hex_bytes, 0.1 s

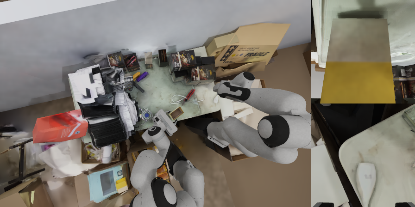R 531 1037 164, -7 97 -25, -96 0 29, 58. L 136 1041 -4, 74 32 58, -62 0 79, 74. Camera 1137, 1 100 9, 100 -1 0

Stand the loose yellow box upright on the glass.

8008008008008008003D97837EC7BC80281180C0E3
